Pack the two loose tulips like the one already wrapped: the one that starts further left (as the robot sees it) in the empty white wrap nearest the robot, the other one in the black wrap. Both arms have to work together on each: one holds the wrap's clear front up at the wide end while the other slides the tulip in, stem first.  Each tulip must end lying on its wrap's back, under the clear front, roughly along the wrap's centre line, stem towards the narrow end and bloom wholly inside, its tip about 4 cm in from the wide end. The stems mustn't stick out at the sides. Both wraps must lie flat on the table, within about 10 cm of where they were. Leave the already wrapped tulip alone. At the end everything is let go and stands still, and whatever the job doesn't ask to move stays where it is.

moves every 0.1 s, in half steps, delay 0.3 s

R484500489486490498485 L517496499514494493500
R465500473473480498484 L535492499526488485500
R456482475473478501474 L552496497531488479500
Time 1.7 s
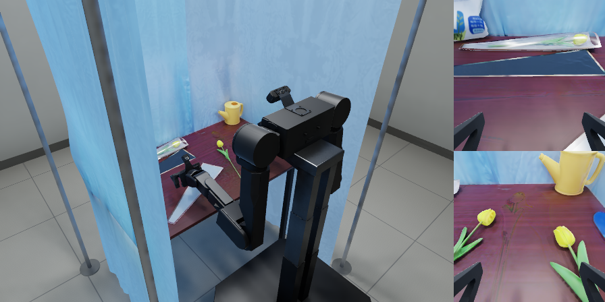C534 R531743633439536570576500566099e619740549 L445742558439535571576499565099e516740459

R456474481474478499485 L552490497534488482500
R457482479474478499476 L542486491533484483500
R456484478474478499485 L545488494531486482500e555496497
R456492475471476497475 L546488495531486482500e545494491
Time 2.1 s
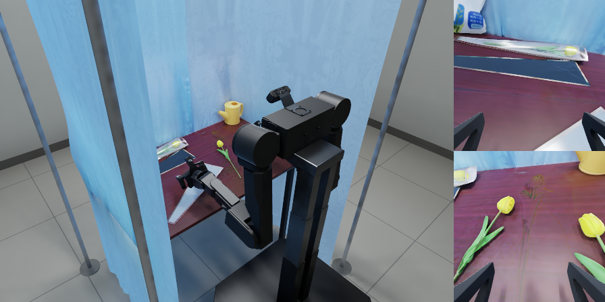C534 R525745626431552551566517573065e616740553 L452740558437526573570477568099e526741460

R454494477471476497485 L551486499530490484500
R456500478471478497475 L549486498531488482500
R457504474469476497484 L552486500534488482500e546492495
R455506472469476497492 L549488498533488483500e529492485
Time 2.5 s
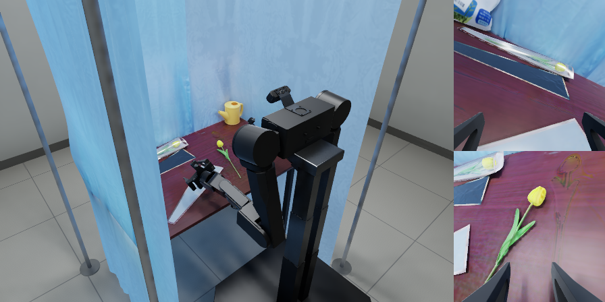C534 R516742620425560527554533577032e610740560 L460738557432517572559454567099e536740460

R454506474471478497500 L549488498527492487500
R467504483483486498500e480492530 L530494496516494490500e510494488
R466506479480486499500e480490533 L533492499519492487500e511496491
R479508479484488497500e489492522 L521488503514498493500e492500485
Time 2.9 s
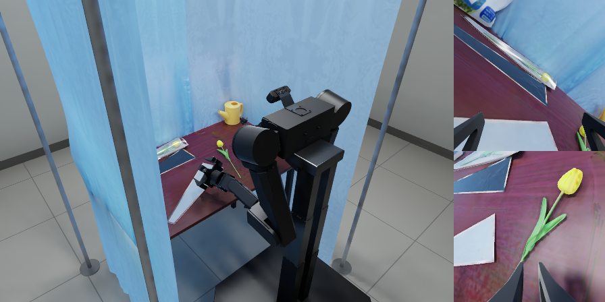C534 R510743615424565501543549576015e604738567 L469736557428509568546432558099e544739460

R474508488483486496500 L528490498518494492500
R467508477474480496500 L536488494526490488500
R471508488484486497500e482486537 L532500496515494489500e505496485
R469508484481486497500e486482544 L536496502519494487500e495498485
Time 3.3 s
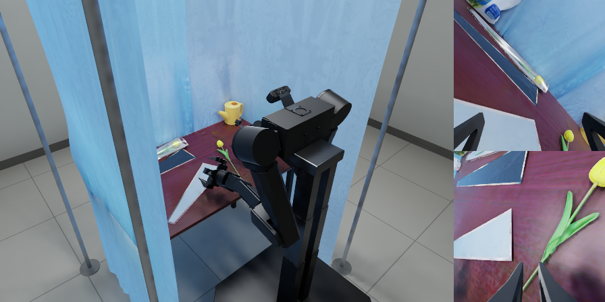C534 R505743611424564488537558573015e601737571 L473734557425506566539424551099e546738458

R483512483485486495500e492488530 L518486500514498499500e474502481
R478516492484486494500 L525488498518494492500
R485510493488490495500e489488525 L523490501514496493500e494500492
R474510488483488496500e482482537 L530496496518494489500e499498492
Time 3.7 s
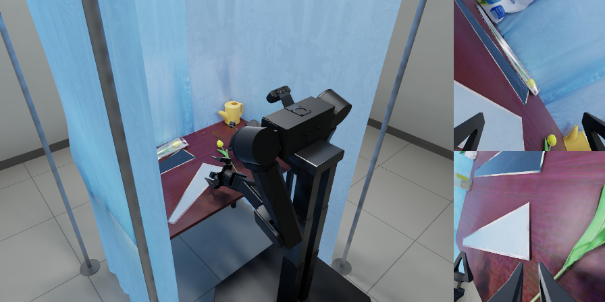C534 R499744607426561470530568567015e597735577 L479733557421503562530414542099e547737456

R483506486487488497500e489486528 L523490501514498493500e485502490
R495510503497496495500e493490518 L511500499e478502489
R488510492487490497500 L520494498514496493500
R489510491487488497500e487488521 L517488499514496496500e485502493
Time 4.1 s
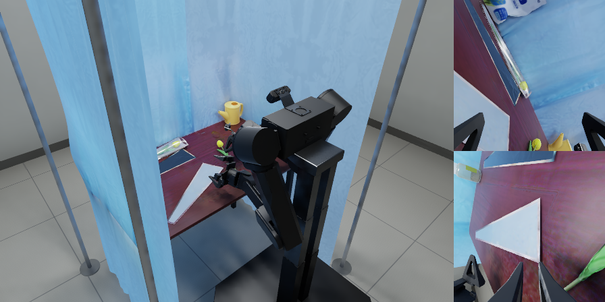C534 R494745603430557457525576560015e594733581 L483732557418501558521408532099e546737456

R476512488484486494500e476478535 L530494502516494490500e496500499
R482504484487488497500 L524494502515498495500
R493510502497494495500 L524498502515496492500
R502508504e515482531 L528498498519492487500e500500500
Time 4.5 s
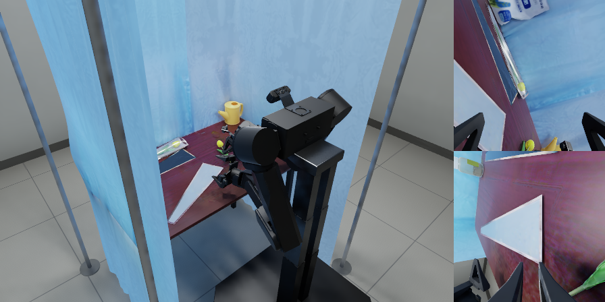C534 R492745601433552447521582553015e592731585 L487730556416499554516404523099e545737455

R502504504e516484530 L527508502509496489500e480504496
R509508508507498492500 L526504509507502495500
R500502506 L507504501
R497496497e514480530 L513506503507498495500e482504500
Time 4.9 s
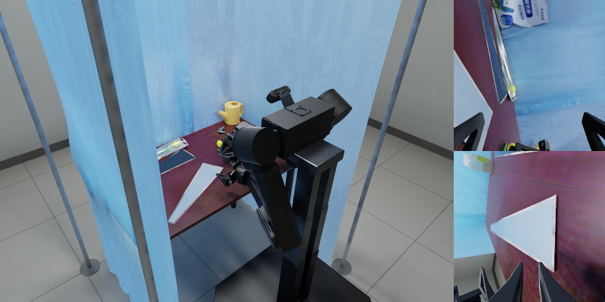C534 R491746600435551443521583552015e591729588 L491728556414498550509401512099e544737455

Re519476540 L517504502508498494500e477504502
R509506505505496497500 L519500508508500497500
R503500505 L516502503510498495500
L520504504508498494500e488504505
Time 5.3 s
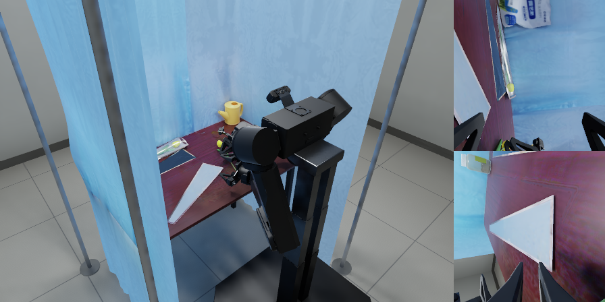C534 R490746600435552444522583552015e592727591 L493728555412498548506400507099e542738455

Re514478530 L520506504508496494500e482504506
Re514478530 L513502509
R509508505505498494500 L502506504
L500508503
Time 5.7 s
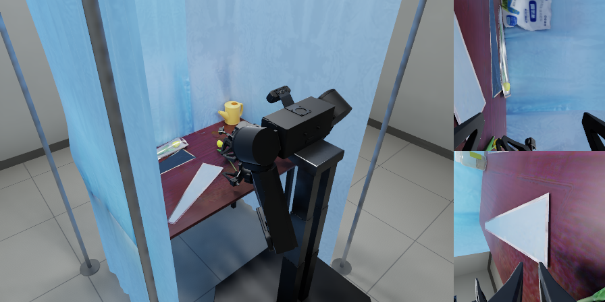C534 R490746600434550444520584551015e594725595 L496727555411497545502400498099e540738455

R495496496 L500506503
R497496497 L500506503
L500506503
L502504501
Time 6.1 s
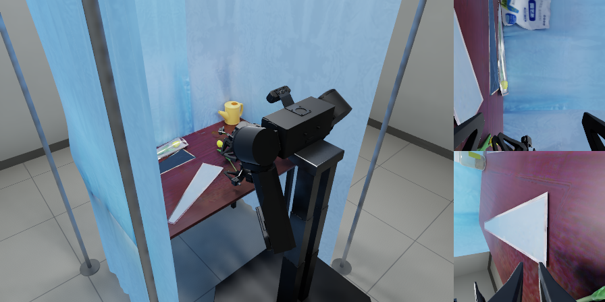C534 R491747601436554445523582553015e595723597 L496727555411497545502400497099e539739456

hold
hold
hold
hold
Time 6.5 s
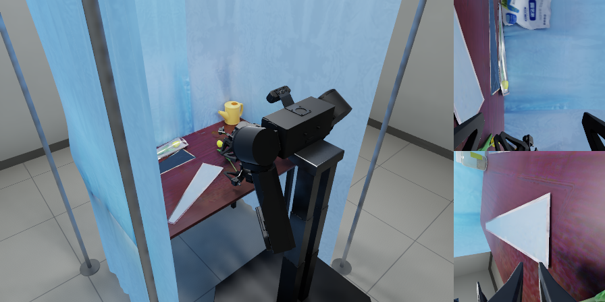C534 R491747601436553444522582553015e595723597 L496727556411497545502400498099e539739456

hold
R492520493507500498500
R486540485515500495500
R490536484511498493500
R488534480505498494500
R483536483507498495500e486498501
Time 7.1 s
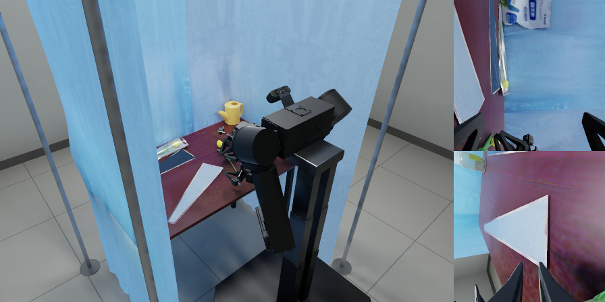C534 R490749601436557449524578557015e595723598 L497727556411497545502400498099e539739456

R481536476507498495500e482498500
R486524480505498497500
R487518484504498498500
R487520484
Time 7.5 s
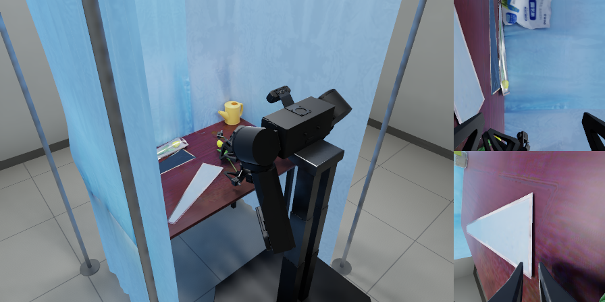C534 R489755600438562451526575561015e594722598 L497727556411497545502400498099e539739456

R486518483501498498500
R487516484
R489512485
R490514487
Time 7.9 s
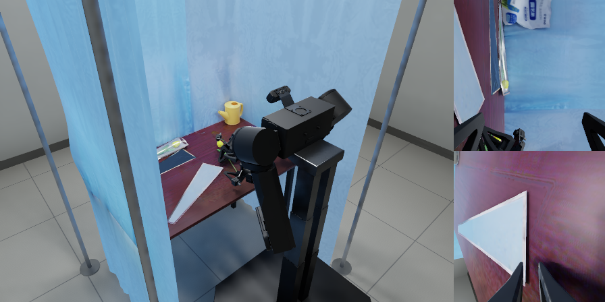C534 R488758599439564454527572564015e593722598 L497727556411497545502400498099e539739456

R490514487
R489516485
R490518484
R490516484
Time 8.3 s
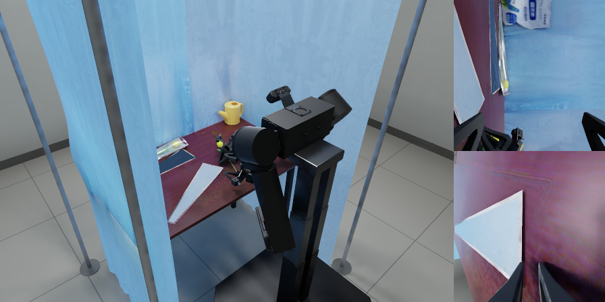C534 R488760599439564454527572565015e593722598 L497727556411497545502400498099e539739456

R493516484
R493516484
R493516484
R493516484
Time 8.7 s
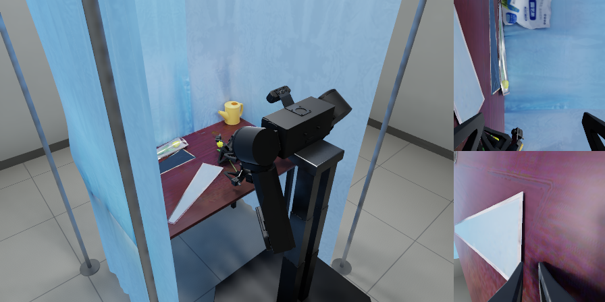C534 R488760599439564454525572565015e592722598 L497727556411497545502400498099e539739456

R493516484
R496514483
R500500500500500500500
hold
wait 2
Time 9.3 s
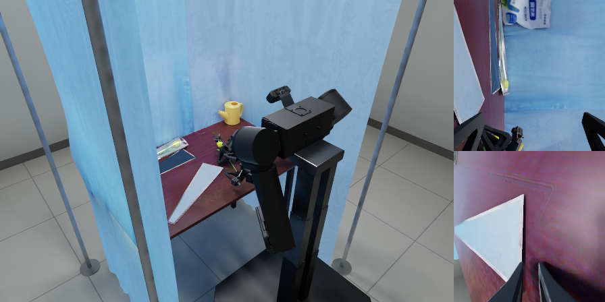C534 R487760599438564454525571565015e591722598 L497727556411497545502400498099e539739456

R501498490489500501500
R502492483479500503500
R498492487476500506500
R498494493478500510500 Le470504498
R501500496486502504500 Le464504498
R503502497494502500500 L497494503
R499498489
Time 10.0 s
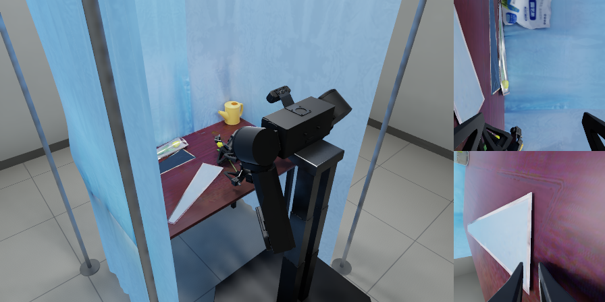C534 R486758597437555445522580556015e591722597 L497728555410499544501400499099e538739456

R497498485
R497498482 Le477502502
R498500480 Le475504502
R496498480 L502496504
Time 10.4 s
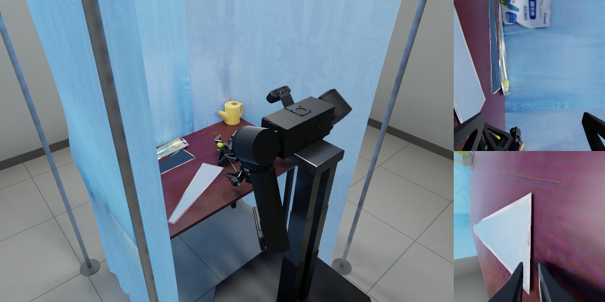C534 R487758597437555445522581554015e591723597 L496728556411497546503400499099e534739456

R496496480
R496494480
R497496482
R497498482 Le476502500
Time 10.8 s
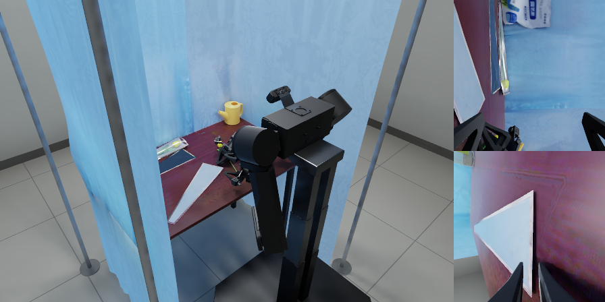C534 R486759596437554445523581554015e590723596 L497728556411497546502400498099e532740456

R496498480 Le476502503
R499498483499500502495 L499496504
R500498484499500502495
R500498487499498502495
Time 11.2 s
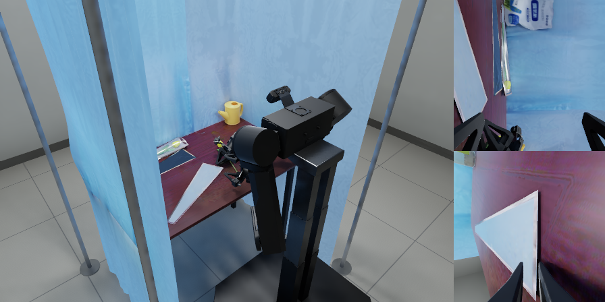C534 R485758595436554445523581553015e590724596 L496728556411497546502400499099e531740456

R501498490499498502495
R499498492499498502495
R499498492
R499498492
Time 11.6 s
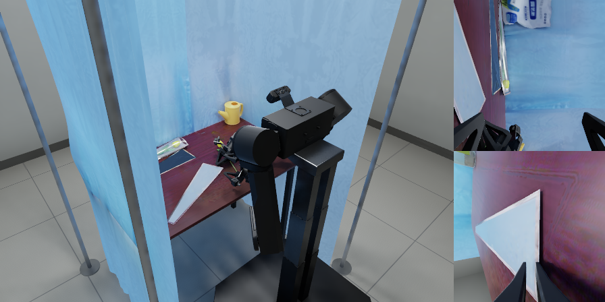C534 R485758594436554445523582553006e590724595 L496728556411497546502400499099e529740456

R501500493
R501500496
R503484497503502500500
R505468494507502498500
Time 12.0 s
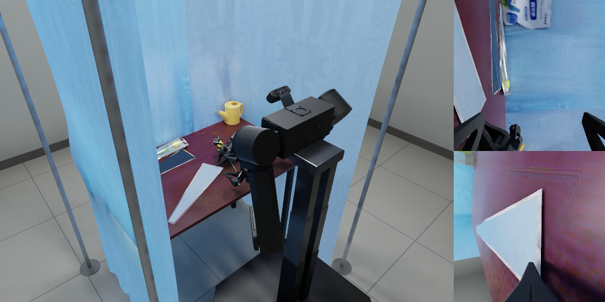C534 R485758593436553445522582553000e590724595 L496728556411497545502400499099e529740456

R515454489513502498500
R522450490514504499500
R532450488515506497500
R534454487515506495500
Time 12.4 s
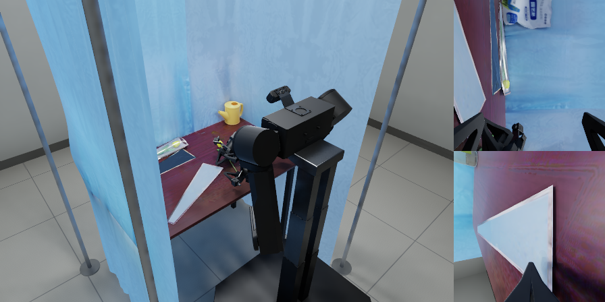C534 R485755591436555446524581554000e591725594 L496728556411497545502400499099e529740456

R530446481515504497500 L486508504e479502503
R526444482517504496500 L474518509e469502505
R521446484517502496500 L461518512
R516446487517500496500 L461530509
